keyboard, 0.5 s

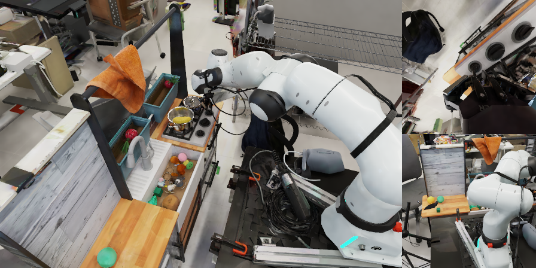R 39 869 1028, -11 99 13, -85 -2 -53, 25. Camera 926, 0 72 69, 100 0 0

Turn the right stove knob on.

> a1 f4
